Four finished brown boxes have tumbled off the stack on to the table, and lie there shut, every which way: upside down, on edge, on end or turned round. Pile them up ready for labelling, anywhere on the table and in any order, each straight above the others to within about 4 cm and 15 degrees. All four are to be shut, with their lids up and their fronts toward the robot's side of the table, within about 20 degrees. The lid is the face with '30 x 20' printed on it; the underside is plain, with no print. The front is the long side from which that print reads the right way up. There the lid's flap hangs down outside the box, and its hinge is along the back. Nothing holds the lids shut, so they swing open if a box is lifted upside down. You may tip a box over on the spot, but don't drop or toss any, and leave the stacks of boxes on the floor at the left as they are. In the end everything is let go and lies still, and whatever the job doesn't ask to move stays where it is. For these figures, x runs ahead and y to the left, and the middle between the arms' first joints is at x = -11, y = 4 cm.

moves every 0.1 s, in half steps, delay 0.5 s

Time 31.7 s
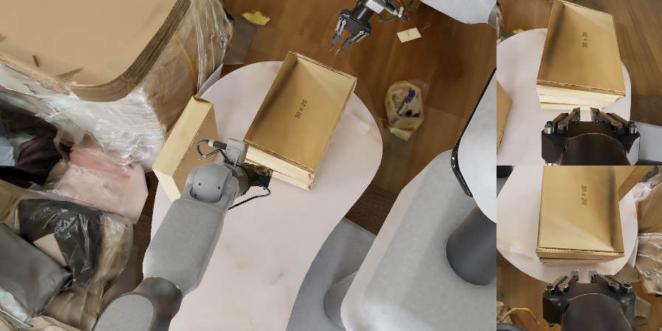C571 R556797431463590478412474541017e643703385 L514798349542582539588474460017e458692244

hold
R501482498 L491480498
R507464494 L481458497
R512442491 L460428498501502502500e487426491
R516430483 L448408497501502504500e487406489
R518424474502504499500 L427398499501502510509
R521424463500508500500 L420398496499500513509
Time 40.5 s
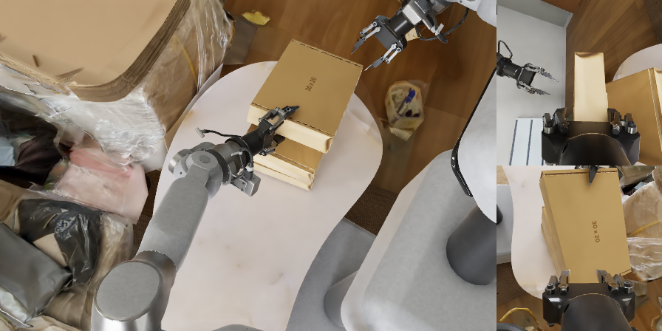C571 R565764404455588488431474567050e671689360 L527767369568542560481589459071e459681253

R502500499500500500506 L482550480
R500500500500500500509 L473536462
R500500500500500500506 L467520445
R500500500500500500509 L461500440
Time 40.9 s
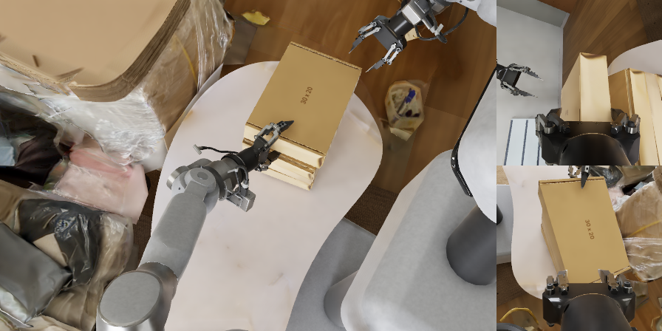C571 R564764404455588488431474568060e671688360 L525778364568543560481589459086e459688251

R500500500500500500506 L464488441
R498500501500500500509 L460462451
R500500500500500500506 L456444458
R500500500500500500509 L459446472
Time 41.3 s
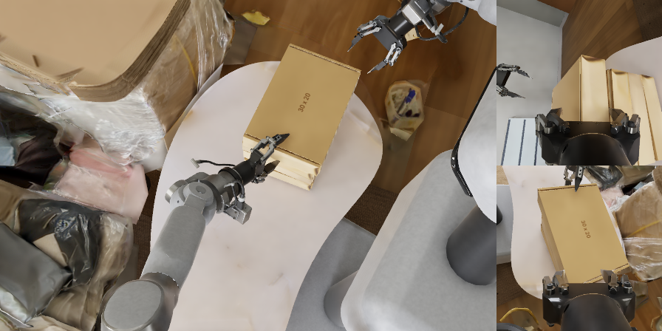C571 R565764404455588488431474567070e671686360 L522786359568542560481589459087e459692247

R500500500500500500506 L467458478
L481480484
Re502490499 L488494493e498484499
Re502490499 L495502495e499490504
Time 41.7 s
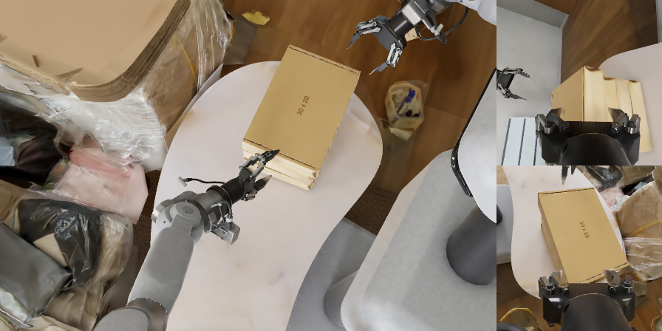C571 R565764404455588488431474567080e671686361 L516781348568542560482589458087e457688237

L496502499
hold
hold
hold
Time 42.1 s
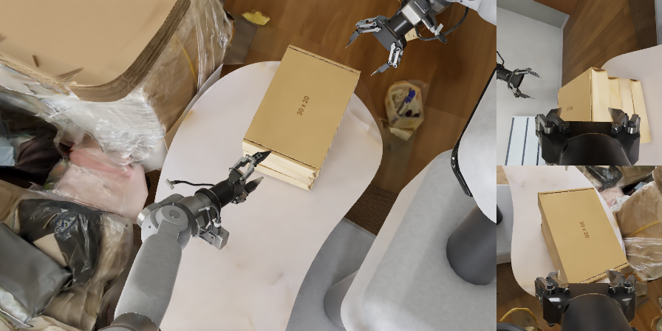C571 R565764404455588488431474567087e671686361 L511774345567542560481589458087e456682232

hold
hold
hold
hold
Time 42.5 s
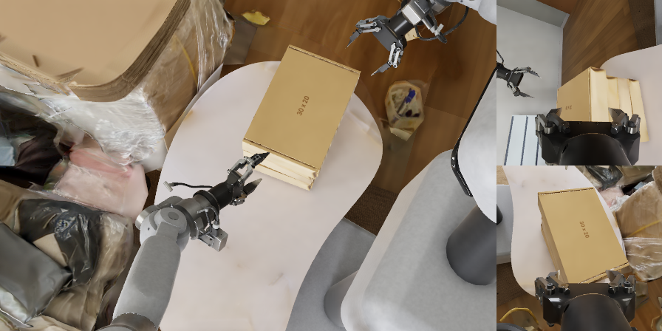C571 R565764404455588488431474567087e671685361 L511775344567543561482589458087e456681232

hold
hold
hold
hold
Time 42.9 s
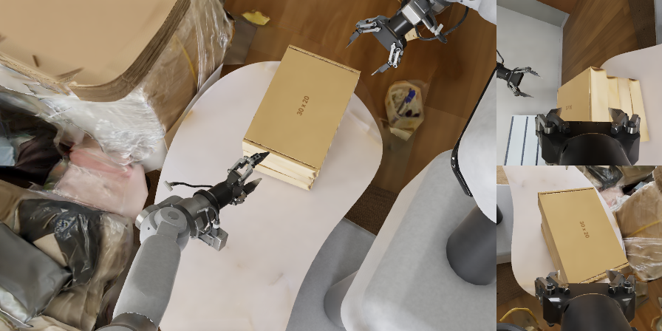C571 R565764404455588488431474567087e671685361 L511774344567543561481589458087e456680232

hold
hold
hold
hold
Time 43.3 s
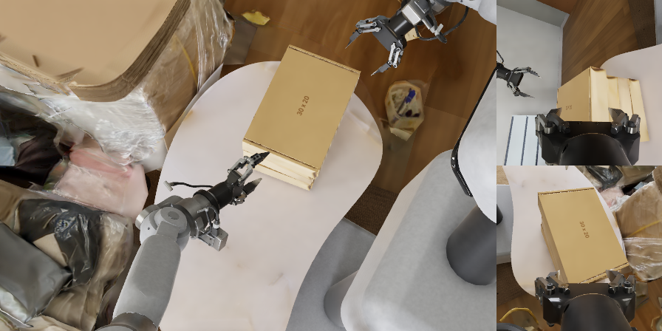C571 R565764404455588488431474567087e671685361 L511774344567543561481589458087e456680232

done
